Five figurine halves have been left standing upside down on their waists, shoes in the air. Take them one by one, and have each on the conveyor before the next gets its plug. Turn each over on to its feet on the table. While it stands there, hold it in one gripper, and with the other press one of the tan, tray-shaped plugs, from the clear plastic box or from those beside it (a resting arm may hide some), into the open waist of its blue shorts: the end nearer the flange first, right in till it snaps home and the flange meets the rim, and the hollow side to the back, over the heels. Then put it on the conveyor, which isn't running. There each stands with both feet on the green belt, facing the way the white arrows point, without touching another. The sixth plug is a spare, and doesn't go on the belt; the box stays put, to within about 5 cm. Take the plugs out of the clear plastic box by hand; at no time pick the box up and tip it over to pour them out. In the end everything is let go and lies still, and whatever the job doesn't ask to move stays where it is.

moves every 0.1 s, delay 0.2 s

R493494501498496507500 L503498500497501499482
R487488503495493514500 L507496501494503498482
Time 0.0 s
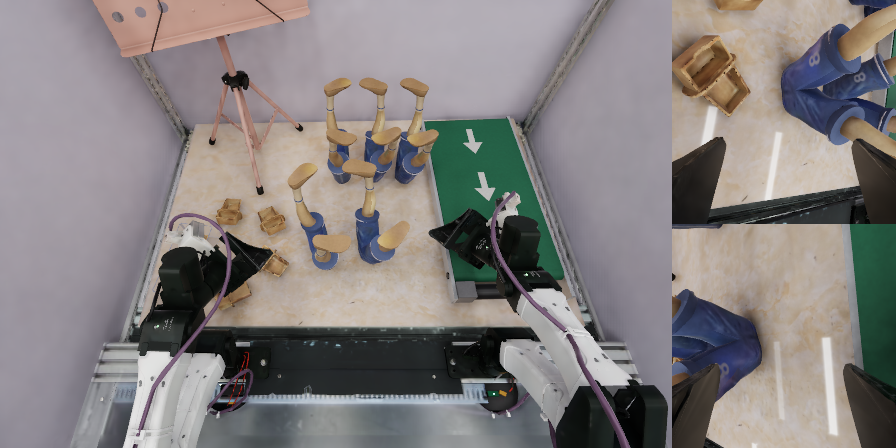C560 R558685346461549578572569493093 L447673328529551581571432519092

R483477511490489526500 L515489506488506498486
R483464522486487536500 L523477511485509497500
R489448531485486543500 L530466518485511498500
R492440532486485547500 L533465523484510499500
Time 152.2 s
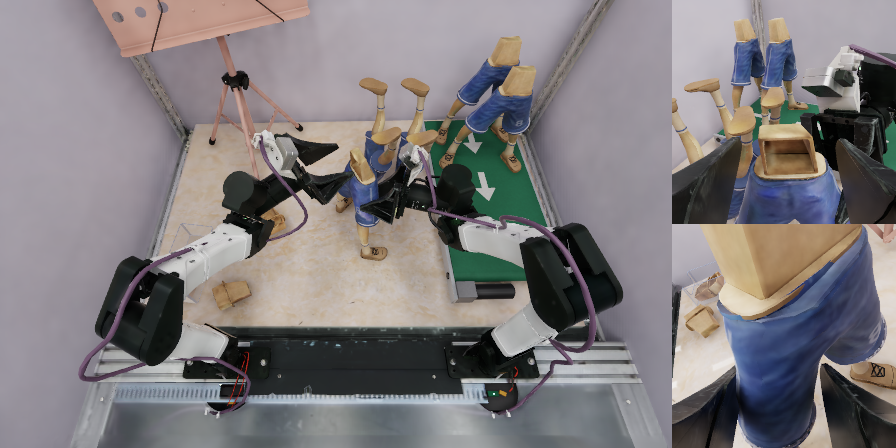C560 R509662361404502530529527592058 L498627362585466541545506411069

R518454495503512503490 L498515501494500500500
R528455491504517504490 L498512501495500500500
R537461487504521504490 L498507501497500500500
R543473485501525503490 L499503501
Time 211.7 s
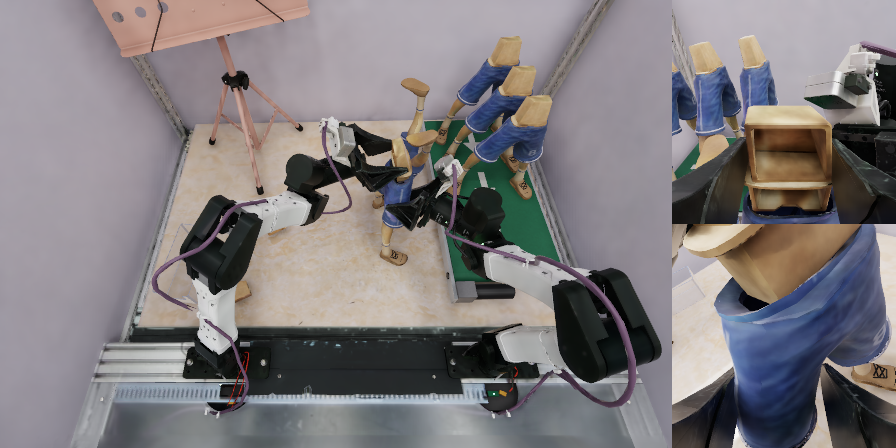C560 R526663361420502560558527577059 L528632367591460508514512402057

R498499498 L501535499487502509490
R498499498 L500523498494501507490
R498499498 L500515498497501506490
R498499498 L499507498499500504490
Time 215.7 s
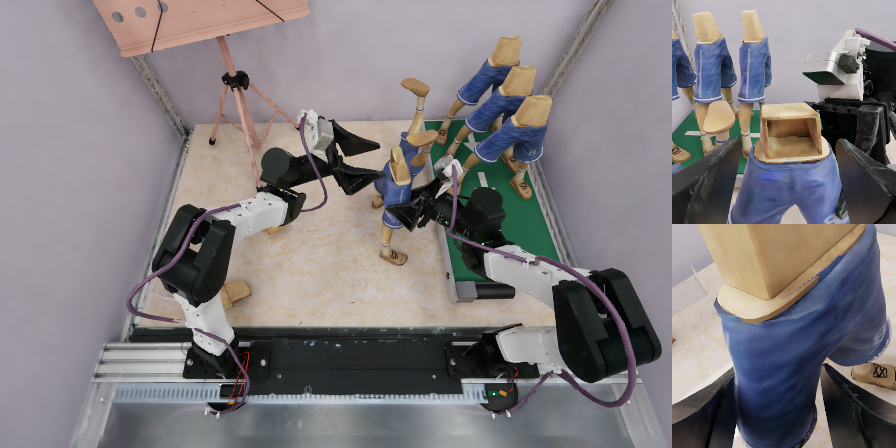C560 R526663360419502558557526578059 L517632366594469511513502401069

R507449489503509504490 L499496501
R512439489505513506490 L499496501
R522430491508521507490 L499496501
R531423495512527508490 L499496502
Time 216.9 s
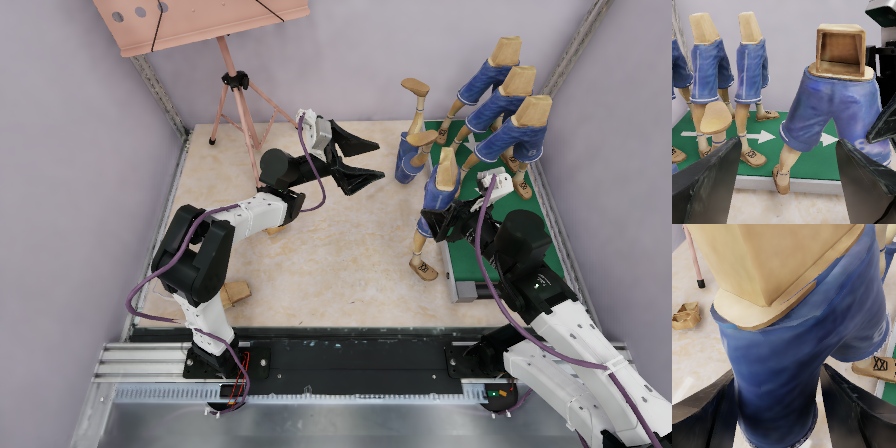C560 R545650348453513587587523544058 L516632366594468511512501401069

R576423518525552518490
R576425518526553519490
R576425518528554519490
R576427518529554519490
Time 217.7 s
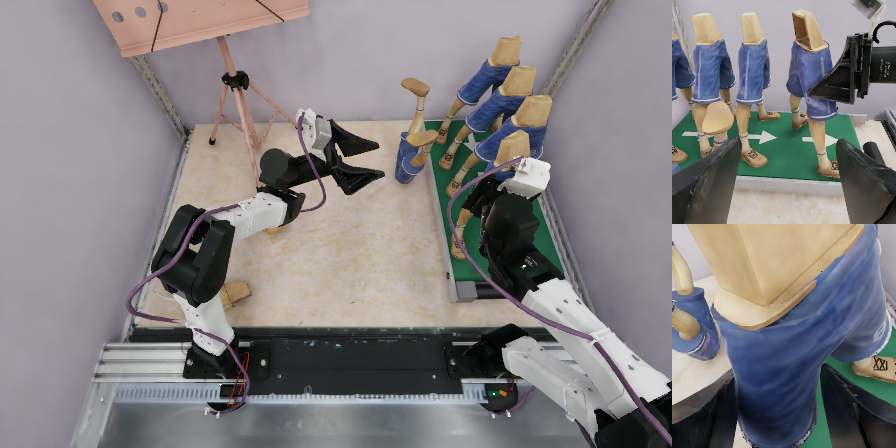C560 R580650361535513593593511464058 L516632366594468512513500401069

R532446520531526514490
R524452519529519513490
R518455513527515512490 L501500500
R513460510524512511490
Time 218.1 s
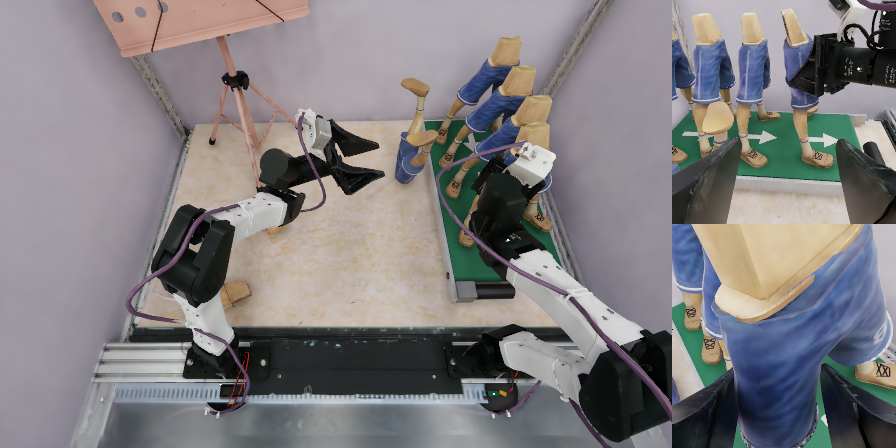C560 R590650368556510582581511443058 L516632366594468512513500401069

R510459506523510510490
R509459504523508510490
R508458503523507510490
R508458502523507510490
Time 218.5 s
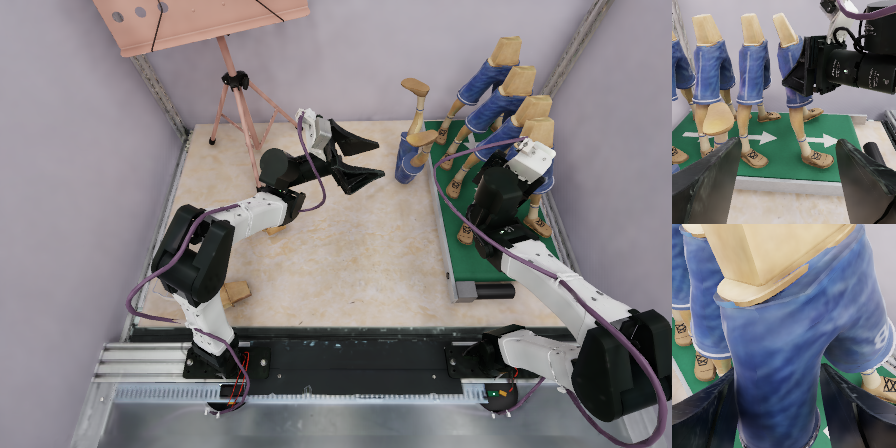C560 R592651370561508579578512439057 L516631366594468512513501401069

R508458502523507510490
R508458502523507510490
R506459502522506510490
R506460502521505509490
R505466501518504507490
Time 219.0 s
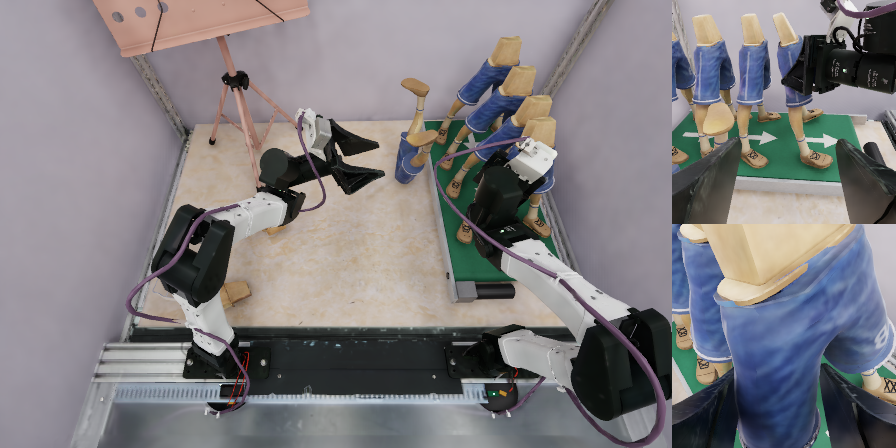C560 R592650371562507578577515438057 L516631366594468512513501401069

R503476500513503504490
R501484499509501502490
R499489500506500501490
R498493500503499500490
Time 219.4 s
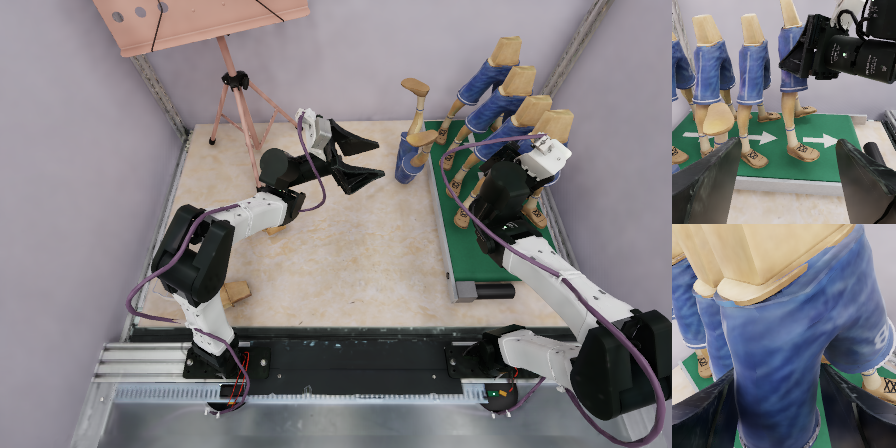C560 R594643371565501576573527437057 L516631366594468512513501401069

R498497500
R498499500
R498500500
R498501500
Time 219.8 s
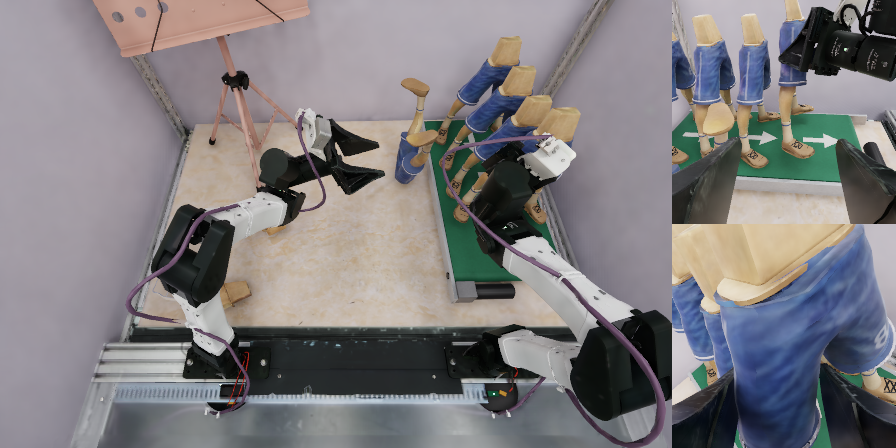C560 R594641371567498575571532437057 L516631366594468512513501401069

R498502501
R499502501
R499502501
R499502500
R499502501
R499502501
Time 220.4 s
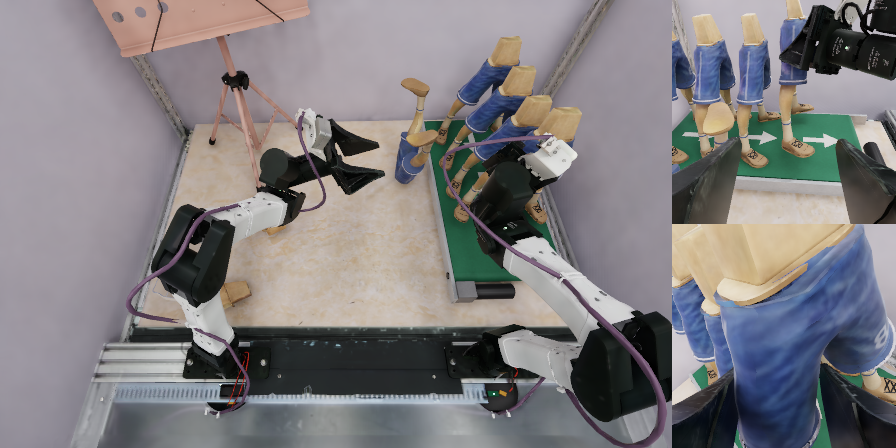C560 R594640371567498575571532437057 L516631366594468512513501401069

R499502501
R499502501
R499496500505499500490
R499491500511499501490
R499499499512500500490
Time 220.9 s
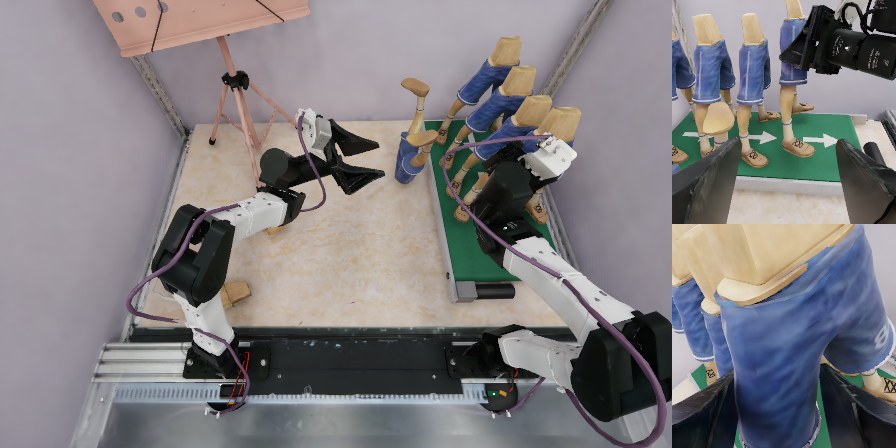C560 R594640371566498575571531437057 L516631366594468512513501401069

R498513497510500499490
R498530497504500498490
R497539498499499498490
R497535499
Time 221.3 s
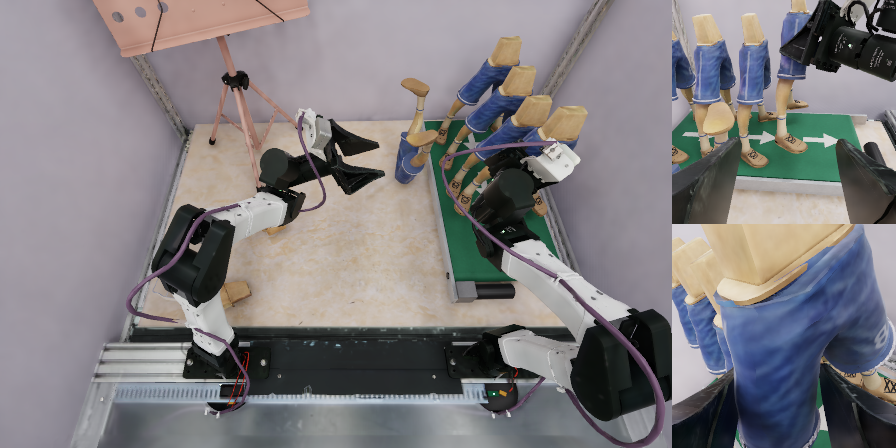C560 R594638371566490574572537441057 L516631366594468512513501401069

R498529498499499499490
R498523499
R498521499498499499490
R498517499
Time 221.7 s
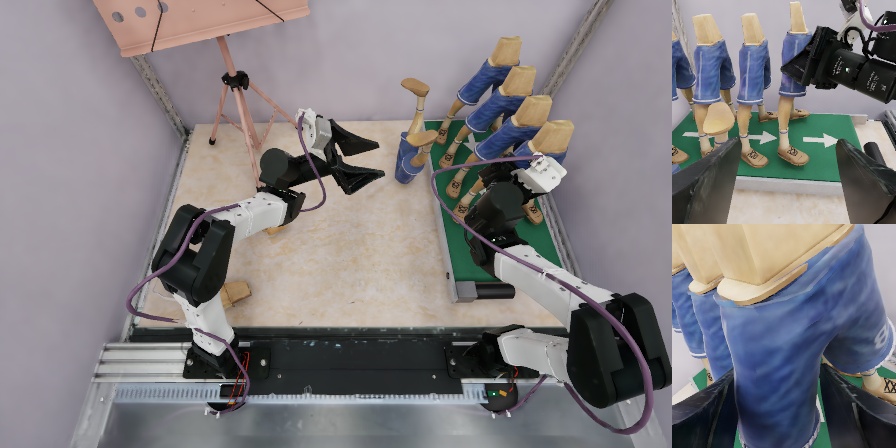C560 R594646370566491575572535440057 L516631366594468512513501401069

R498514498
R498514498
R498514498
R498514498
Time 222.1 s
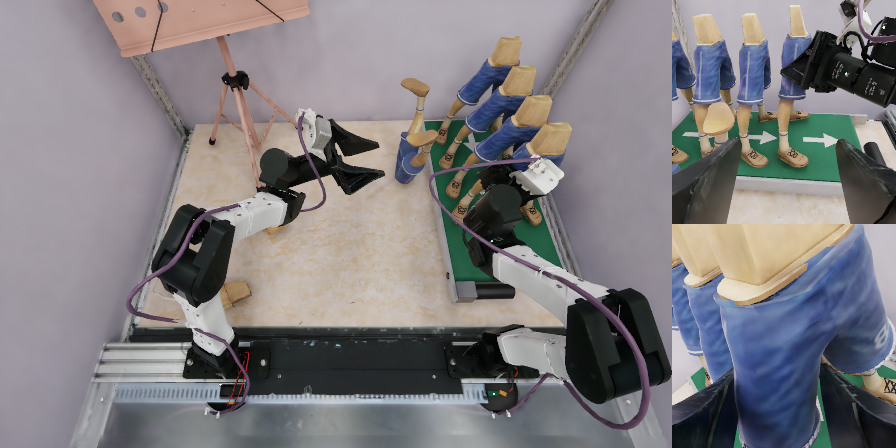C560 R594648371566491575572534440057 L516631366594468512513501401069

R498514498
R498513499
R498508500
R499502500
hold
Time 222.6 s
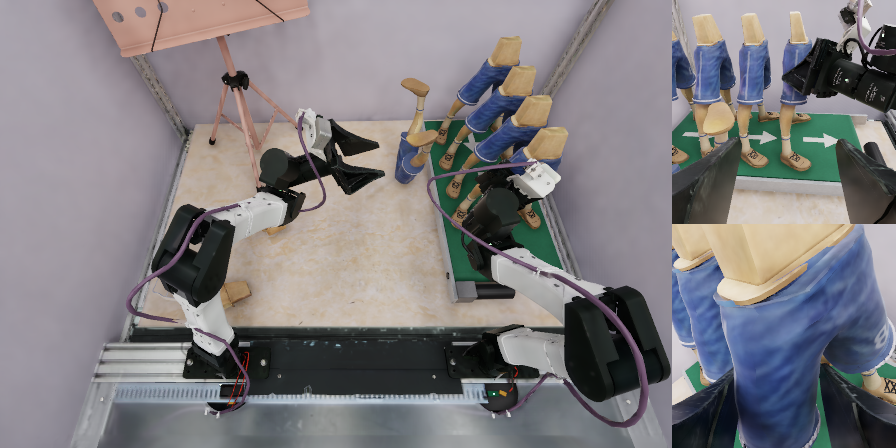C560 R594651370566491575573533440057 L516631366594468512513501401069

hold
R500505500499500500529 L504509507494499504495
R501508499497500499529 L508517515489497508495
R501508499497500499527 L515519523486495512500
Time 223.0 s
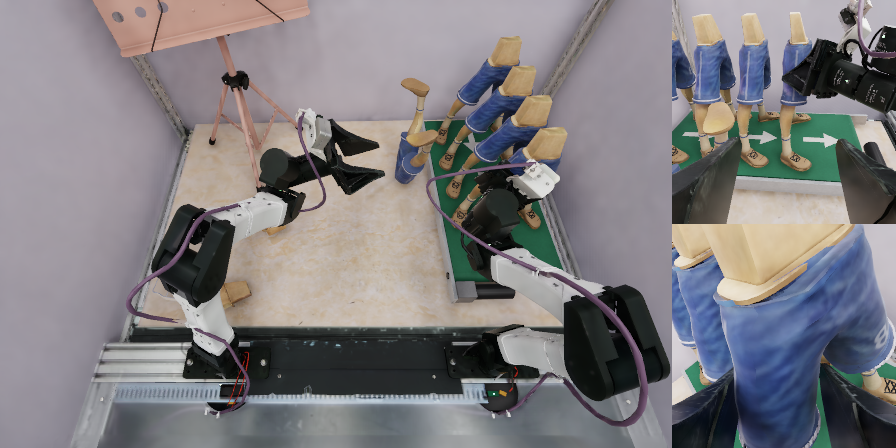C560 R594651370566491575573533440057 L516631366594468512513501401069

R502512498494501499500 L519519527485493514500
R502517494491502498500 L522517528486492516500
R500519490489502498500 L523517526488492517500
R494520481488501498500 L521519525489491518500
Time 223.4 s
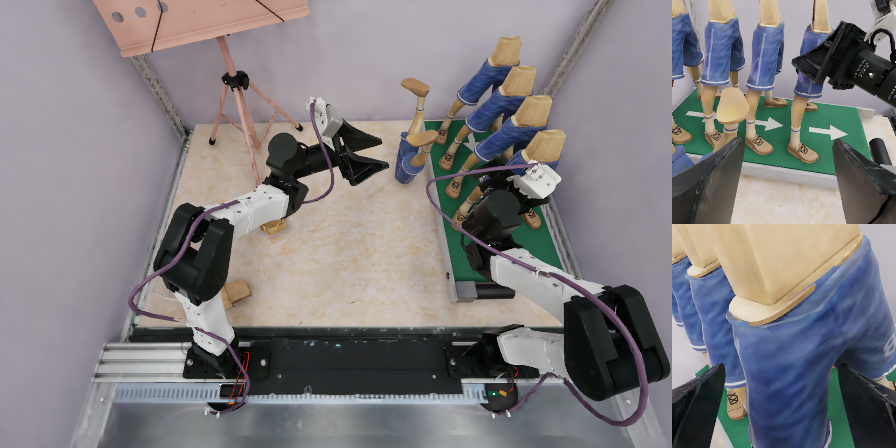C560 R593649370564489576574535443085 L520633373595478519518492402064

R490520473487501499500 L518521524491491520500
R484519470488498500500 L515523521492490521500
R481519471489495500500 L514523518493490523500
R472513481493489504500 L512525515494491524500
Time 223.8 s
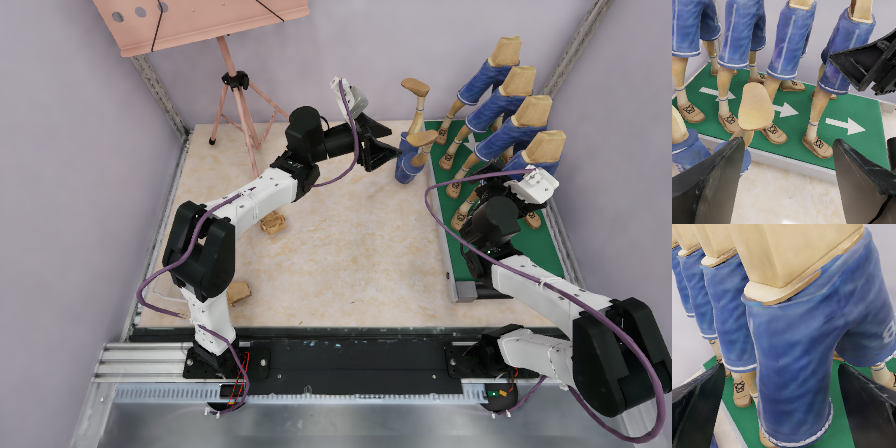C560 R589648366561489578576536446085 L527634381595493529528488405064

R465507489496484507500 L512527512494492525500
R461495499500481511500 L514525510497494523500
R459483505503478513500 L517523509499496521500
R467478508504482512500 L518515505501499515500
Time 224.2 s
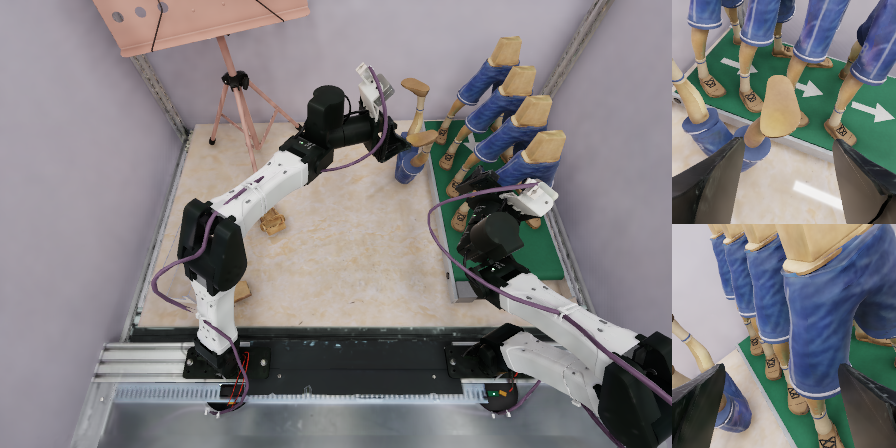C560 R579645360550490586580544459085 L532636387591513538539492408064

R475479507503487509500 L517507503502501509500
R485493505499492505500 L510504499502501505500
R491504504495496501500 L505499498
R496509503493498499500 L502497497
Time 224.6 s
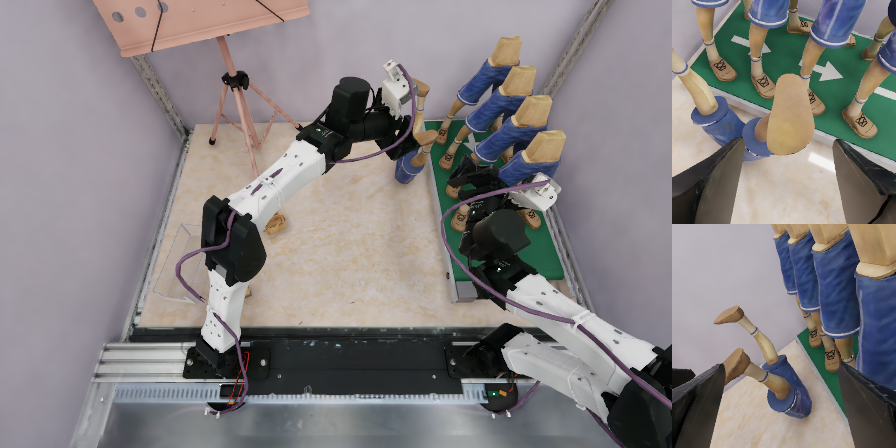C560 R570636361537486592579557477085 L537640390587525541543498410064

R498510502493499498500 L503495496502502499500
R499510502493500497500 L504493496502503498500
R499509502494500497500 L504492496502503498500
R500508502494500497500 L504493496502503498500
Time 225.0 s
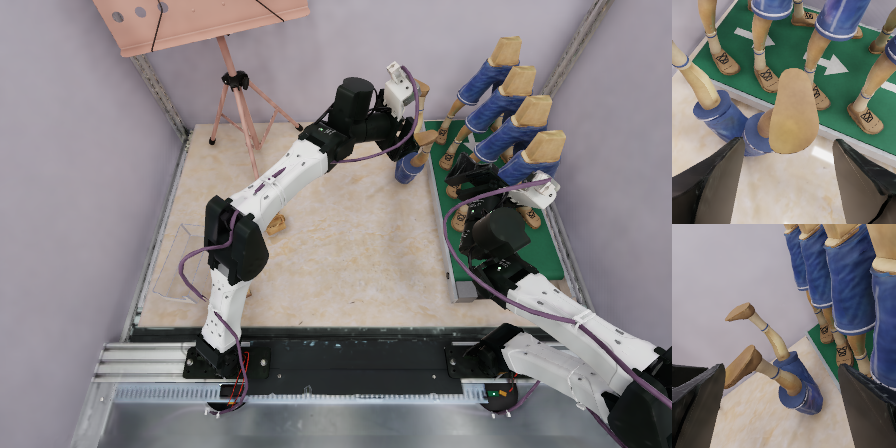C560 R568635362534486593578560481085 L537642391586529543545499410064

R500508501495501498500 L504492496502503498500
R500509501495501498500 L504493496501503498500
R501508500496501498500 L503493497501503498500
R501506500497501498500 L502494498
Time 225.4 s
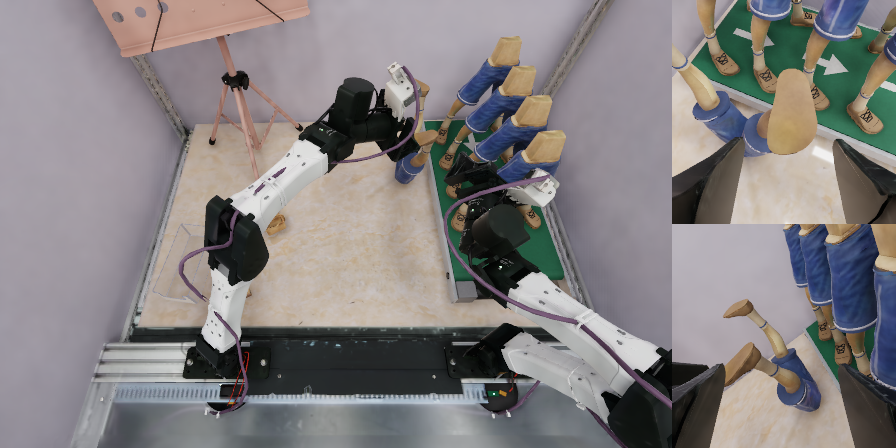C560 R568635362534488593578559479085 L538642390586528542544500410064

R501503500 L501497500
hold
hold
hold
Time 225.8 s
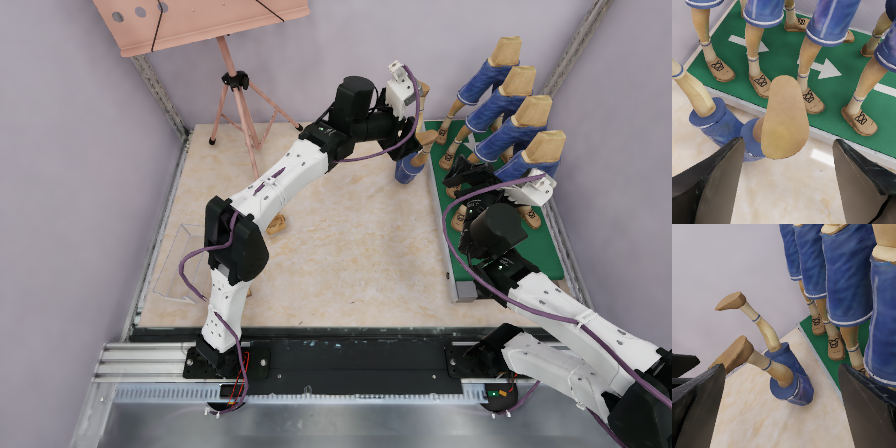C560 R568637362533491594579557478085 L538640389588527540542500409064

hold
L499501501
hold
L499501501
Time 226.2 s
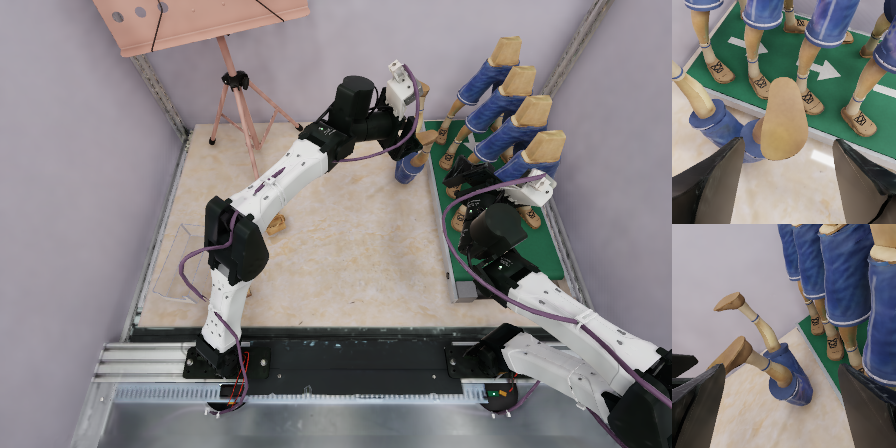C560 R568637362534491594579557477085 L539640389588526540541500409064

R500498500 L499501501
R500498500
hold
hold
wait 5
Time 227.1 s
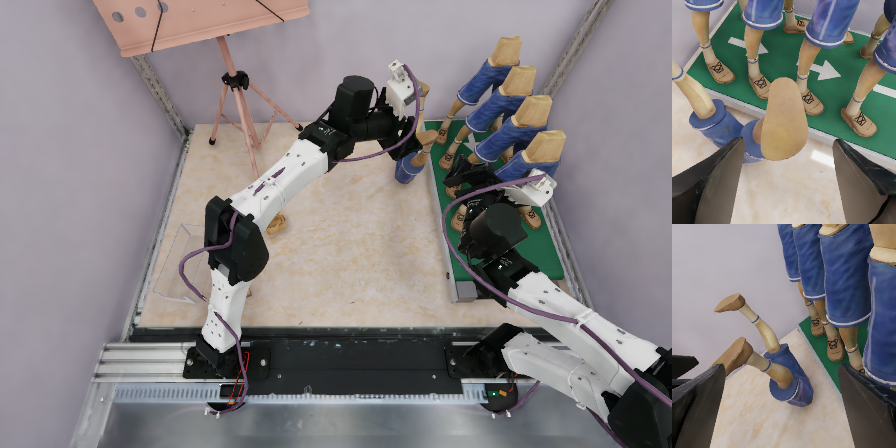C560 R568637362534491594579557477085 L539640389588526540541500409064

L503504503
L507506505501500499500
L514513508
L519521510
L524524511
L526525510499500500500
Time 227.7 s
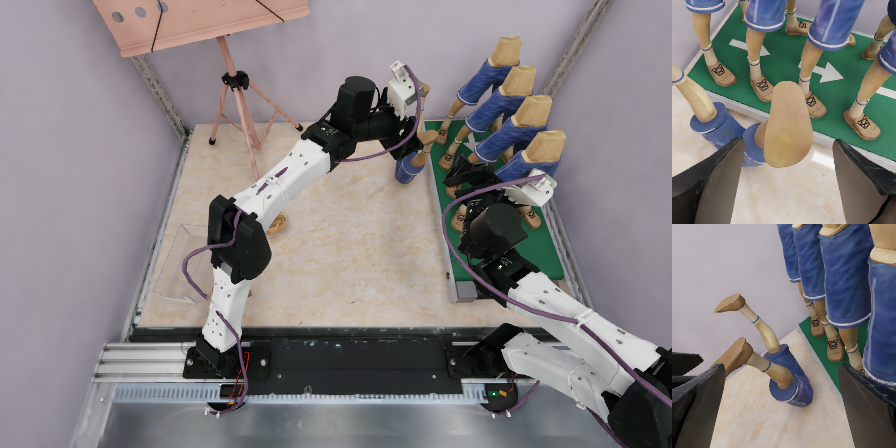C560 R568637362534490593579557477085 L540641391588526540541500409064

L525521508
L522518508
L516513505
L513509504
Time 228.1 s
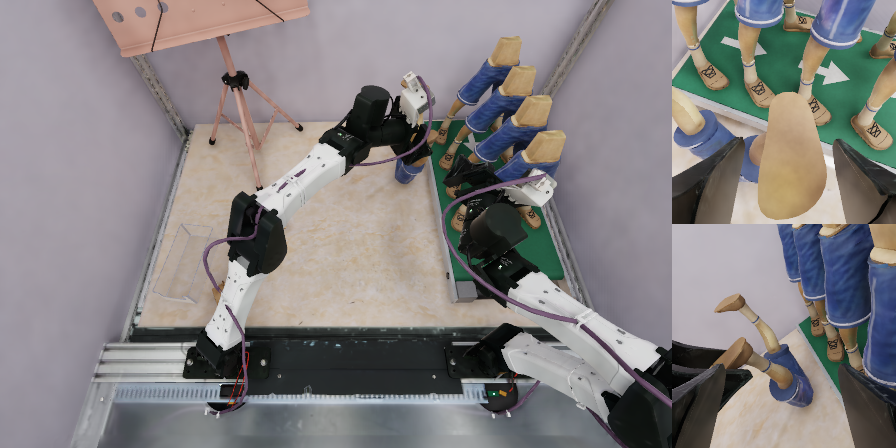C560 R568637362534490593579557477085 L548650394588527538540500408064

L508503502
L505498501
L503496501
L503496501
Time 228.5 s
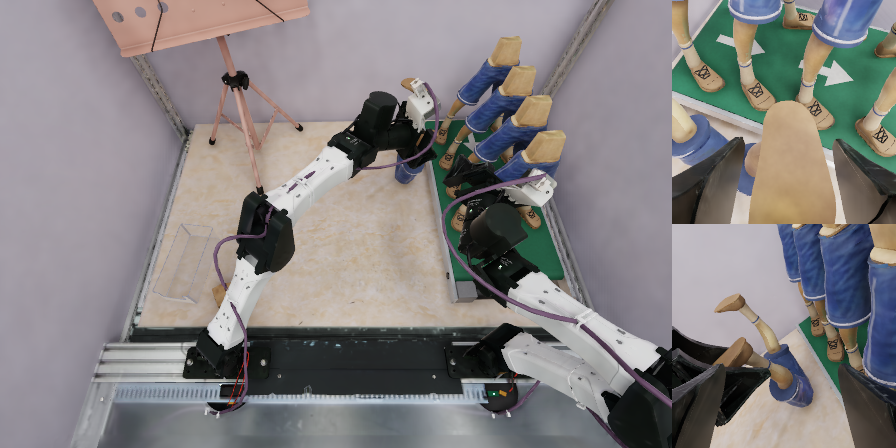C560 R568637362534490593579557477085 L551654395588527538540500408064

L502497500
L502499500
L502501499
L502502499
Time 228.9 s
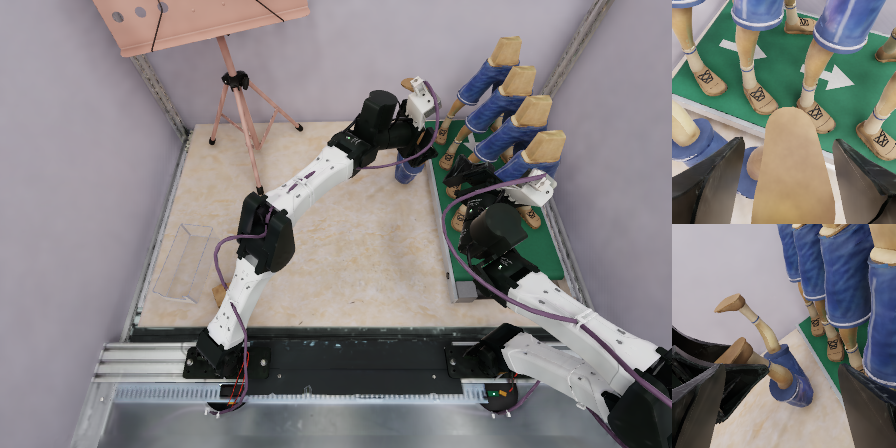C560 R568637362534490593579557477085 L551653396588526539540501408064

L501503499
L500503500
L499503500
L499503500
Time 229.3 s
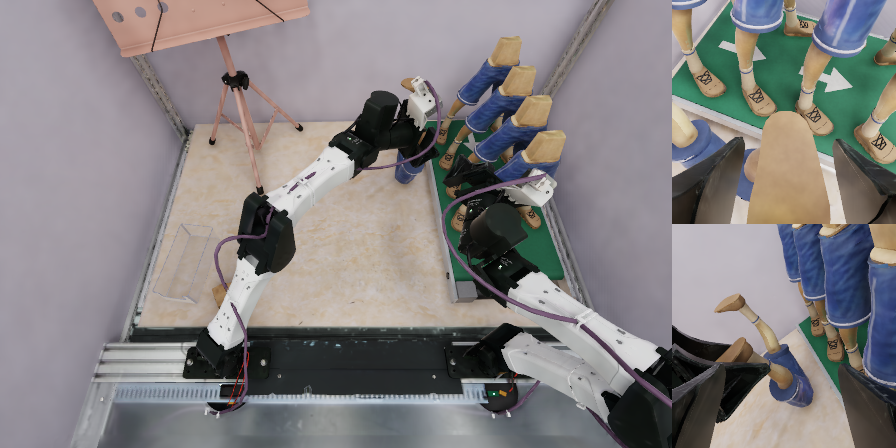C560 R568637362534490593579557477085 L552653395588526540541500409064

L499504500
L499504500
L499504500
L499504500
L499503500
L499502500
hold
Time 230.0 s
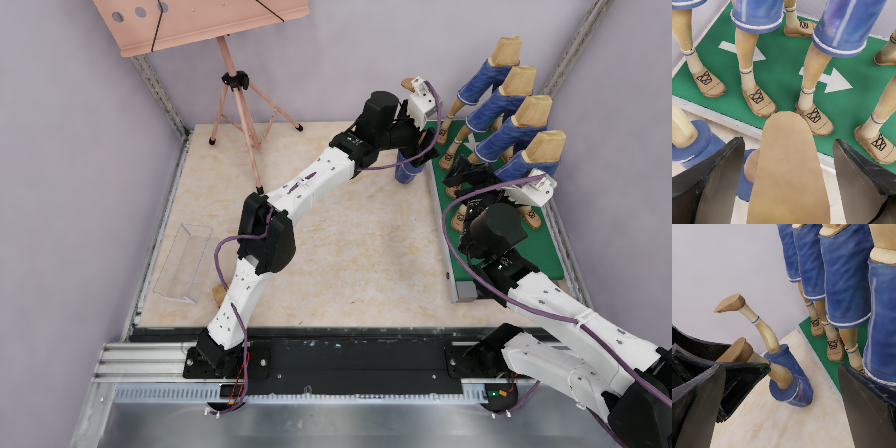C560 R568637362534490593579557477085 L552653395588526540541500409064

hold
R500500500500500500508 L500501500499501500460
R500500500500500500508 L500501499499501500460
R500500500500500500506 L500501499499501500460
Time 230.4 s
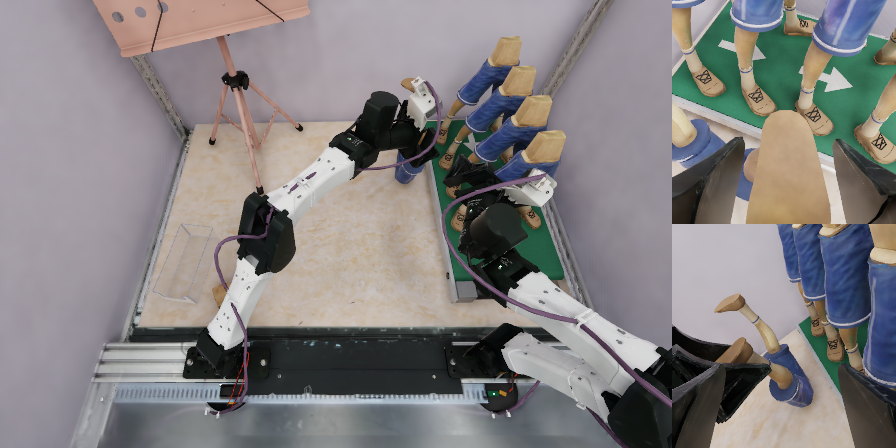C560 R568637362534490593579557477086 L552653395588526540541500409059

L501501498499501500465
L501501498499501500465
L501501498499501500465
hold
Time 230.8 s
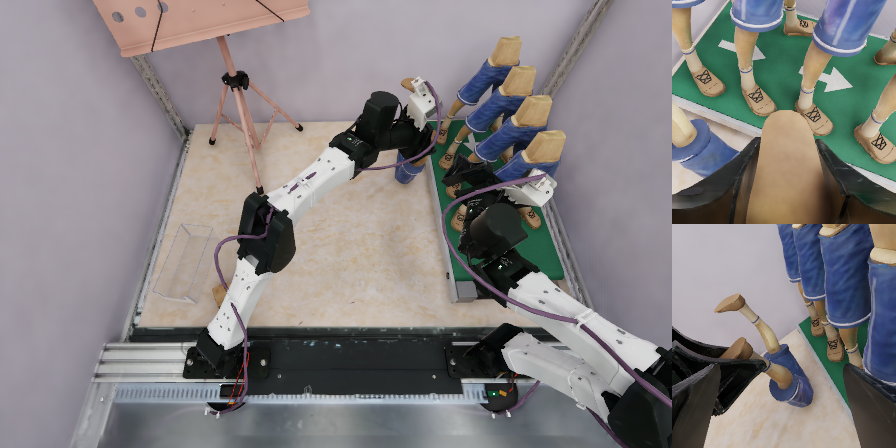C560 R568637362534490593579557477092 L552653395588526540541500409036

hold
L498485498502501499490
L495468497505500498490
L489463498503496498490
L484459500501493498490
L473448507496483494490
L464438512492474491490
L453427520487464484490
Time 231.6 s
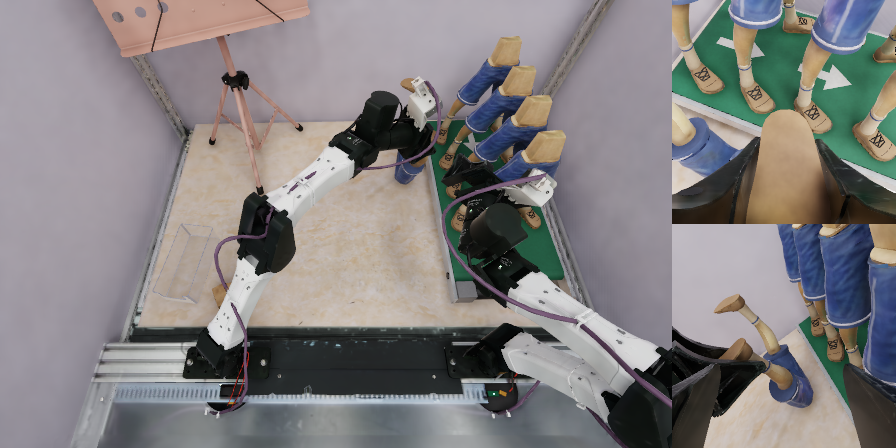C560 R568637362534490593579557477092 L552653395588527539541499409036

L445418526484457477490
L441411533484452468490
L441407537485449460490
R494497508502499505500 L443406538489450452490
